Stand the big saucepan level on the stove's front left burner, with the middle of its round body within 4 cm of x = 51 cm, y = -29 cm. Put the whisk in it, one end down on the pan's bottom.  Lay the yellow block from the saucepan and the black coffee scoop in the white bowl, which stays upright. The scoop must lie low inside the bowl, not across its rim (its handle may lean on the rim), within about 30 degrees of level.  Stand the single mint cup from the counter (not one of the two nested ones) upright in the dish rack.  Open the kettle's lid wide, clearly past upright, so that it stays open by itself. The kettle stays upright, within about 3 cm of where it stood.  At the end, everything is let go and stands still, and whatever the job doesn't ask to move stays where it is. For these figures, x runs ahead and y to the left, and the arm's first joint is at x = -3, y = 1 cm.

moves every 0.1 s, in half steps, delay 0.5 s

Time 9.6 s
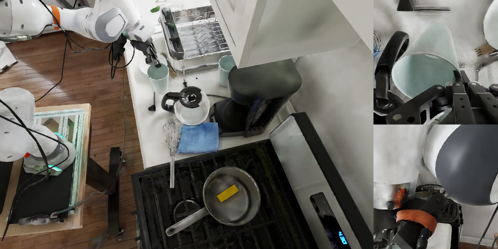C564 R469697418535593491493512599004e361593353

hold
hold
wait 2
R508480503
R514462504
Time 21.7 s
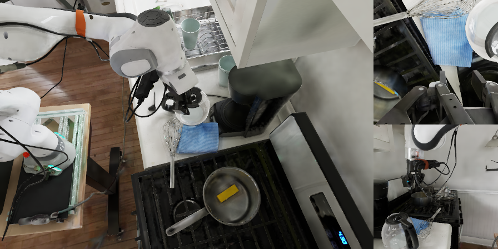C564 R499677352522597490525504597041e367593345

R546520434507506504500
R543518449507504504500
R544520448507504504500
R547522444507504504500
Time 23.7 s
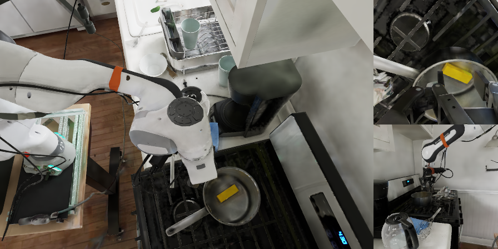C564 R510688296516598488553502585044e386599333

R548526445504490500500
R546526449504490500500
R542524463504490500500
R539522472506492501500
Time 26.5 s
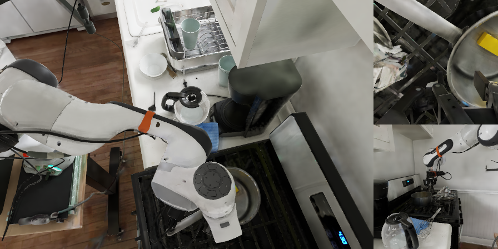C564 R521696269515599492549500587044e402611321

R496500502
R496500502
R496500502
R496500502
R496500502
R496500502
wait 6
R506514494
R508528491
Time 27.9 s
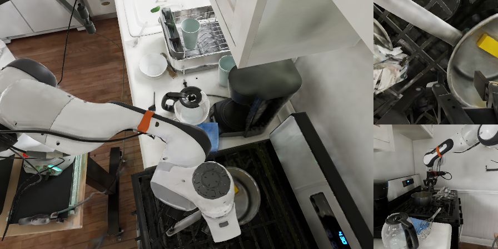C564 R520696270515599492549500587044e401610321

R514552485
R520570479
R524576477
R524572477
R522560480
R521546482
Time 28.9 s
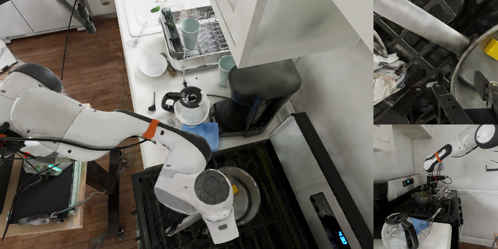C564 R521708269514599493549500587044e404613319

R513506487497500498460
R513506487497500498469
R510506487497500498479
R509506489498500499489
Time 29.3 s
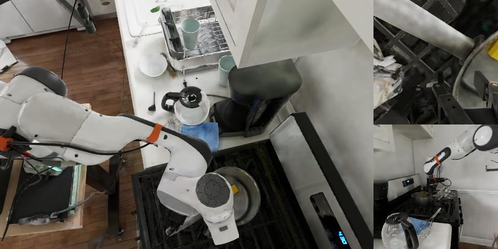C564 R521711269514599493549499587041e406615319

R507504493
R507504493
R507504493
R506504494
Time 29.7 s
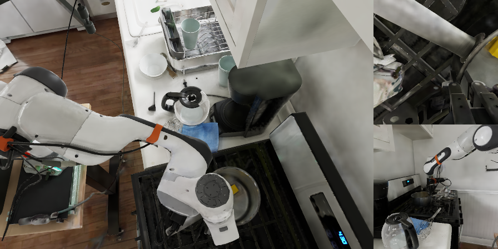C564 R522711268515599492549499587004e406615319

R505504496
R503504499
R502504501
R501496503503498499496
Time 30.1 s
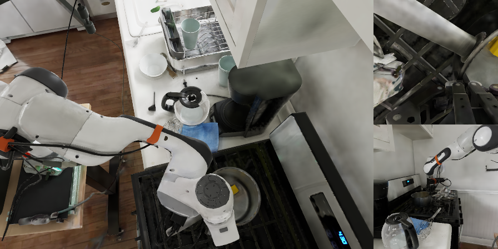C564 R522711267515599492549499587004e406615318

R500490504507498497496
R500476504510498495496
R500460504514498492496
R500442504511500493496
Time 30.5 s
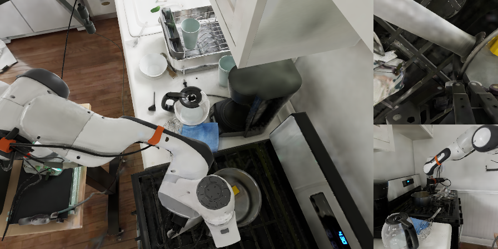C564 R523711266515598492550500587004e407616318

R500426504509500494496
R497420508507500497496
R494418513507498497496
R492426516508498498496
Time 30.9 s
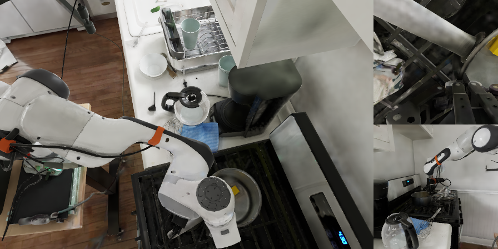C564 R523711266516598494549497587004e407616318

R490432515507500497496
R489438517508500498496
R489440517508500498496
R489442517508500498496
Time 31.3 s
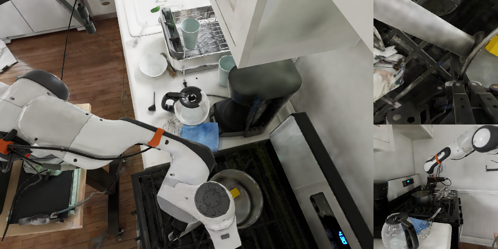C564 R524708265518598494549496587004e406616317

R489442517507500497496
R492446516507500497496
R492460514
R494480510
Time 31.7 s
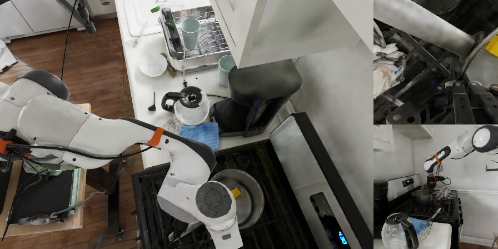C564 R524707265518598494549496587004e406616317

R497500505
R499514502
R498518499
R501514498
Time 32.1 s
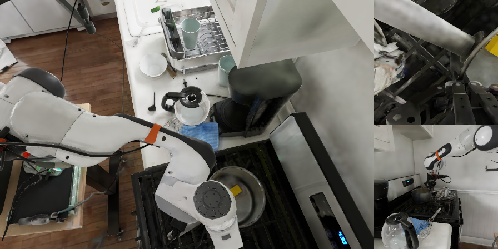C564 R523700266519598497549493587004e404614318

R504508498
R507504497
R508500495
R508498495
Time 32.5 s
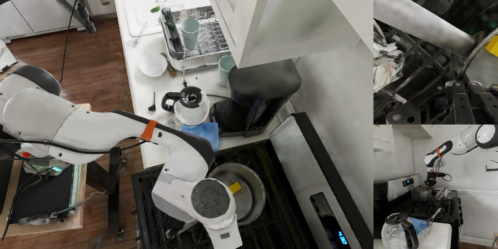C564 R523699267518598498549493587004e403613318

R508498495
R507500497
R504500498
hold
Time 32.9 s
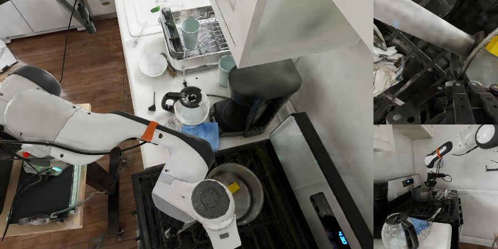C564 R522700267518598498549493587004e403613318

hold
hold
hold
R489498495
R475496491
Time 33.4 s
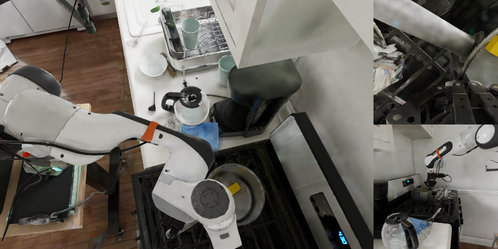C564 R523700267519598498549493587004e403613318

R450496485
R427494481
R404490480
R388486482
R405486493
R401490497
R397494499
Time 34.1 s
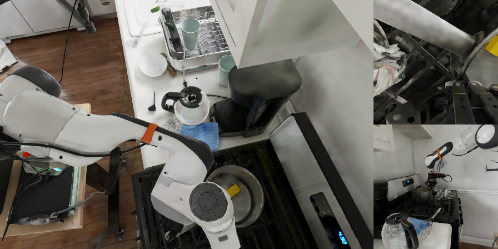C564 R521701264519598498549493587004e401612318

R415498504
R407504501
R402510498
R417508500
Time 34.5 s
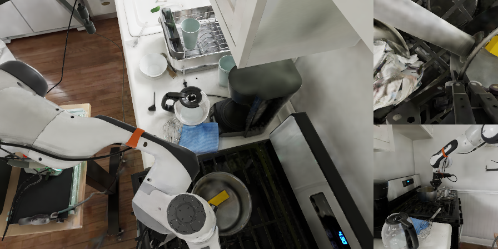C564 R509700260519598497549493587004e395607319

R417512500
R422514504
R436510508
R444512507
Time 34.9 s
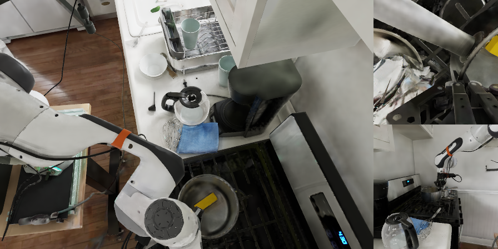C564 R499701258519598498549493587004e389603320

R453512508
R461516509
R470520510
R476518509
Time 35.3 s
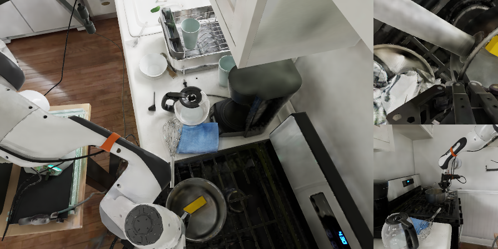C564 R490704256518598498549493587004e385601322

R480516509
R484516507
R485516505
R487518506
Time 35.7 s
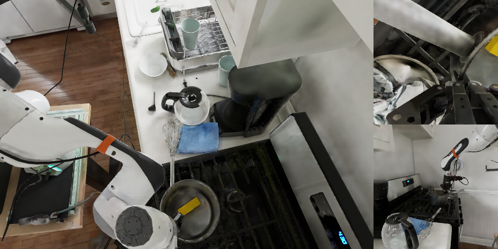C564 R487707256519598497549493587004e384600322

R488516504
R488512504
R491506504
R488506504
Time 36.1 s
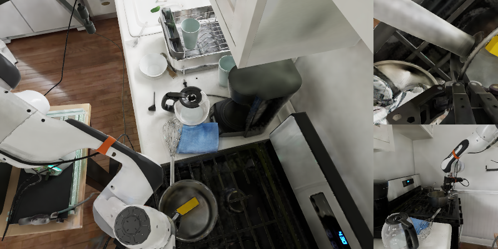C564 R486710257519598497549493587004e384600322

R488506504
R488506504500498500532
R488506504499498502532
R488506504499498502530
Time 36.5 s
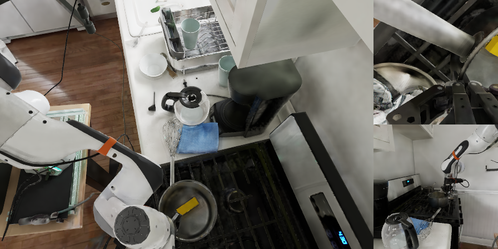C564 R486711257519598497549493587004e384600322

R486510508501500503520
R486514508501500503511
R491512506
R495508504
hold
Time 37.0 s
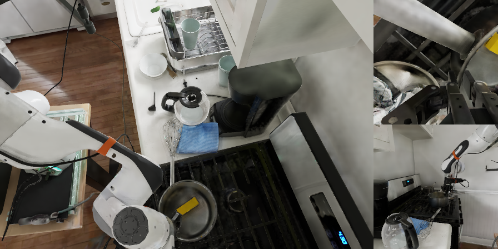C564 R486710256520598497549493587025e384600322

hold
hold
hold
hold
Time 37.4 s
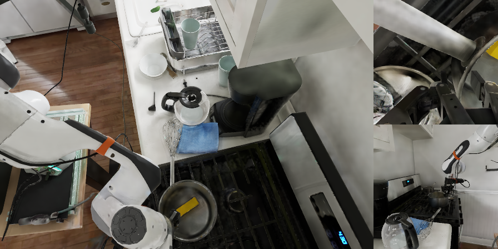C564 R484712257519598498549493587036e383600323

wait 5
R501480498
R501462498
R500432500
R499408502
R498406503503482507500
R499412506504468509500
R504426509504456509500
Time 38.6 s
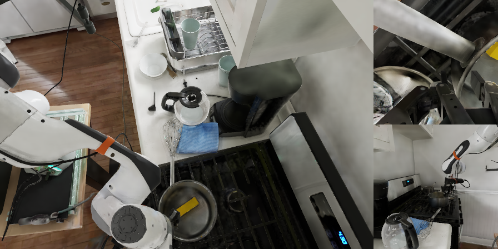C564 R484710257520598497549493587036e382599323

R509438512504450509500
R516456527506446509500
R524468541506444509500
R533488553506444509506
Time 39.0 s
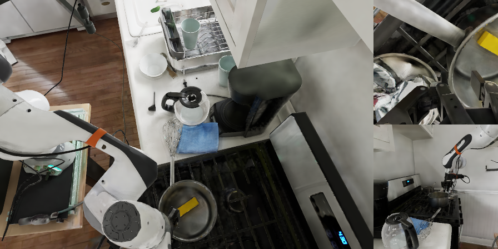C564 R485698258521598498543493590036e379598325

R540506558507444507506
R539524555507444507506
R539538548506444509500
R537546542506444509500
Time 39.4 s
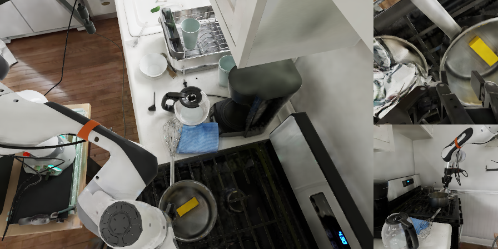C564 R485689260517599502518495598036e378597326

R535546538506446509500
R529534525506460506500
R525528520506466506500
R521522515503470507500
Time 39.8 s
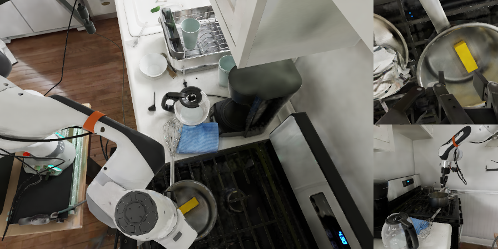C564 R489691269513599506490495599044e380598326

R521520515503472507500
R519518514503474507500
R515516510503480507500
R515514507503482507500
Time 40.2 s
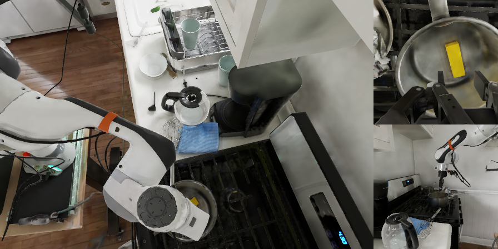C564 R492697274509599509468494595044e385600325

R513514506503482507500
R513514506503482507500
R515514507503484507500
R511510505503488507500
